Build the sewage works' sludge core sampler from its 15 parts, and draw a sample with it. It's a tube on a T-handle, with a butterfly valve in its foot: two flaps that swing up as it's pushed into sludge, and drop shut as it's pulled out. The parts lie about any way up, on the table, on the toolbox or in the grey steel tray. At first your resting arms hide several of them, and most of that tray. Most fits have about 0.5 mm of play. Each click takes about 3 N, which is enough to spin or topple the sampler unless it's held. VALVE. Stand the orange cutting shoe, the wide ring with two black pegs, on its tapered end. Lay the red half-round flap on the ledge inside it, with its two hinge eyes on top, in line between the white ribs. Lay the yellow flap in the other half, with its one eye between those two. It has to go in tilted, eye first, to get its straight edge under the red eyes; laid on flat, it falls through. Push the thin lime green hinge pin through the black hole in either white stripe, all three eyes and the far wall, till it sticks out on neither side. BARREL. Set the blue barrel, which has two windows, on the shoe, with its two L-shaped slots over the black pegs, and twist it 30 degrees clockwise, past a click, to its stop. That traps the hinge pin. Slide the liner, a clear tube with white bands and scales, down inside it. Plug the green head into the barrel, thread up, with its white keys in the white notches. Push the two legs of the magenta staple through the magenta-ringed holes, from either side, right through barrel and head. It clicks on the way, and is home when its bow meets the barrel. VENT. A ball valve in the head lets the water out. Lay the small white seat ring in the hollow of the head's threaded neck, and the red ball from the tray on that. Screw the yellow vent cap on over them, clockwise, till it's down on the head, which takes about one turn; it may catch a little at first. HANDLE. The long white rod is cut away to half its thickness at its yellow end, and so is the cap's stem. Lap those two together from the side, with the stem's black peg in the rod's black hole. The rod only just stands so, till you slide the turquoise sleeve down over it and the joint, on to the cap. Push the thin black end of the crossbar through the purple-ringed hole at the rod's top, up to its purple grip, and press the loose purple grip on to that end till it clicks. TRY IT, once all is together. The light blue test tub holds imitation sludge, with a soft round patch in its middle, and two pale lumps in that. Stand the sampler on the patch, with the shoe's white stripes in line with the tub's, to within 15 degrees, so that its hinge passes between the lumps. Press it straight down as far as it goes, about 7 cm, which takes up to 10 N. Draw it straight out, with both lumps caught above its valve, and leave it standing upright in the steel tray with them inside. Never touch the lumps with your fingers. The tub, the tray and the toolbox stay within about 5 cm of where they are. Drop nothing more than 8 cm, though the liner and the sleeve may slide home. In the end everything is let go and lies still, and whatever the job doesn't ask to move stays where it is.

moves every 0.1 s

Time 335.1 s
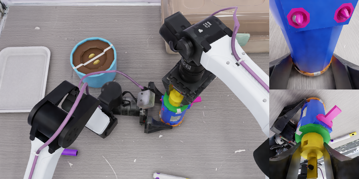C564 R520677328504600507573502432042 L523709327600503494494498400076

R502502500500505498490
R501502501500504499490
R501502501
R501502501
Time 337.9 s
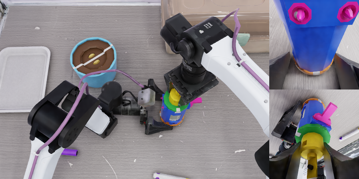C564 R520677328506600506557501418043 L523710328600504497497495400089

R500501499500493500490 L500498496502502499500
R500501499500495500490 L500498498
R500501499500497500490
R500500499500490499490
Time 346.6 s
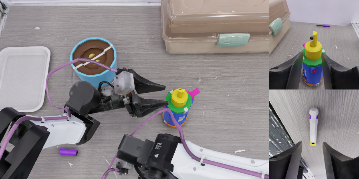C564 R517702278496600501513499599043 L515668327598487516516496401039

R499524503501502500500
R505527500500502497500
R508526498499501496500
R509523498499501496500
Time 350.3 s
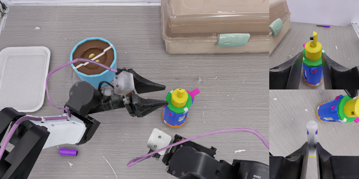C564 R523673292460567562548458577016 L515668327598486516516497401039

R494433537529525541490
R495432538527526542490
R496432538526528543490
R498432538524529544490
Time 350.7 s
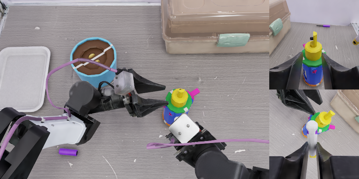C564 R523660301459536584575462554016 L515668327598486516516497401039

R500433539522529545490
R502435538519529546490
R499441543517526542490
R495449547514522538490
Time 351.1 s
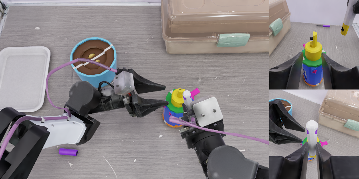C564 R522648312473509596595484528016 L515668327598486516516497401039

R491465550510514526490
R488473551508507518490
R487472550508502514490
R483469550508499513490
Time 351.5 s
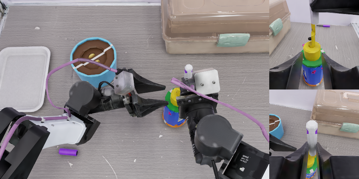C564 R523649328487505599599491513016 L515668327598486516516497401039

R485479537509499512490
R487490525509499511490
R491501508507499509490
R496510498505500506490
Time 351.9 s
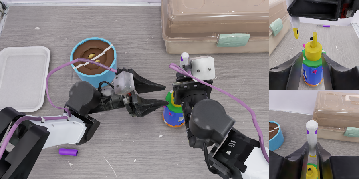C564 R521652335488502599599495512016 L515668327598486516516497401039

R498508490504499504490
R496501484503498504490
R495492487504498505490
R497484493505500506490
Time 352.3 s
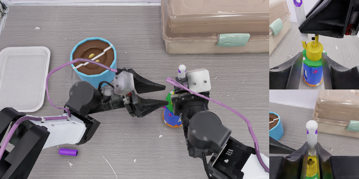C564 R521658332485505599599493515016 L515668327598486516516497401039

R500481498505501507490
R499482499505501506490
R499482499505501506490
R499482499505501506490
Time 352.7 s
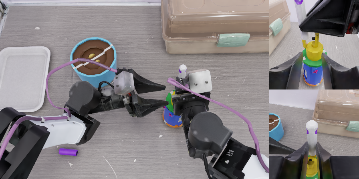C564 R521657332486503599599494514016 L515668327598486516516497401039

R499484499504501506490
R499487499503500504490
R499492500502500502490
R499496501
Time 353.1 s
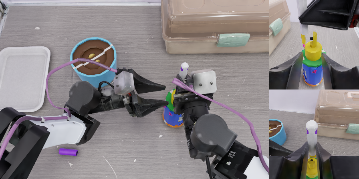C564 R521654331486499599599498514016 L515668327598486516516497401039

hold
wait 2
R499501498
R500501496
R500501494
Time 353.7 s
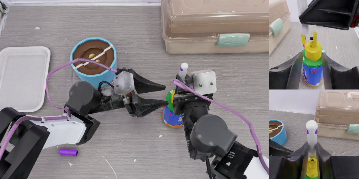C564 R520653331486499599599498514016 L515668327598486516516497401039

R501501493
R502501494
R503503496
R504505498
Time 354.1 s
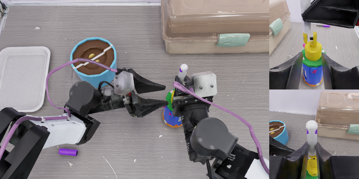C564 R520652329486498599599499514016 L515668327598486516516497401039

R503506499
R503506499
R503506499
R503506499
R503506499
R502505499
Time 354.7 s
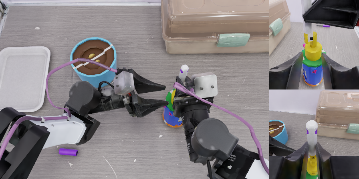C564 R520653329486498599599499514016 L515668327598486516516497401039

R501504500
R501503500
hold
hold
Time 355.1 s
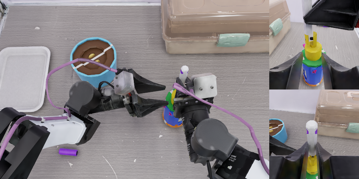C564 R521654329486499599599498514016 L515668327598486516516497401039

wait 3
R501499499
R501499498
R502499497
R501499496
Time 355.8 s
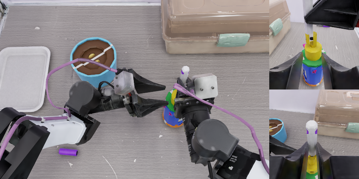C564 R521653329486499599599497514016 L515668327598486516516497401039

R500500495
R500501495
R499501494
R499501494
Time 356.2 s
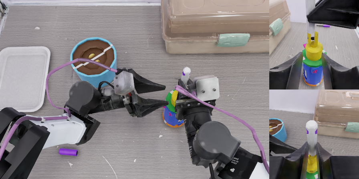C564 R522653328487499599599498513016 L515668327598486516516497401039

R498501495
R498501497
R498501498
R498501498
R498501498
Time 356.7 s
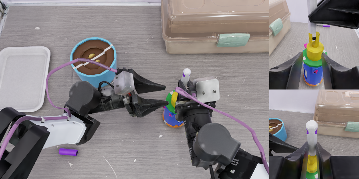C564 R522653327487499599599498513016 L515668327598486516516497401039

R498501498
R498501499
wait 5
R498501500
R498501500
R498501500
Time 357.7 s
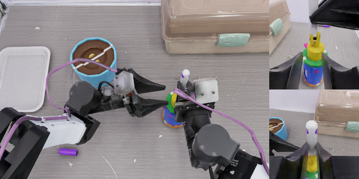C564 R521653326486499599599497514016 L515668327598486516516497401039

hold
hold
hold
hold
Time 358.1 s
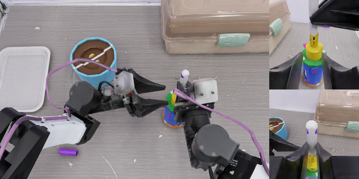C564 R521654326486499599599497514016 L515668327598486516516497401039

hold
hold
hold
hold
hold
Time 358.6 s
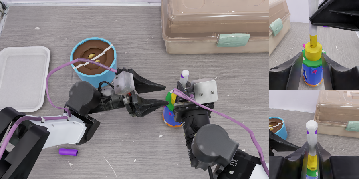C564 R521654326486499599599497514016 L515668327598486516516497401039

L484521503489491509500
L467541506478481518500
L446553501470473527500
L431555496468469533500
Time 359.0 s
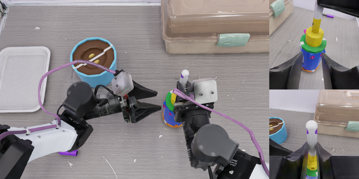C564 R521654327486499599599497514016 L508674326596504529529484406039

L423552494470469536505
L420556489469470538505
L420561484468474540506
L420560482467476541500
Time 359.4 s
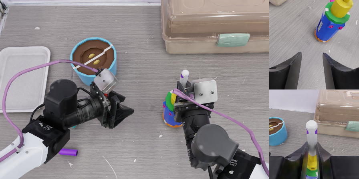C564 R521654327486499599599497514016 L487683326578539549560479423044

L422548485469480542500
L423536486471483541500
L424530485472487541505
L424531483470489541505
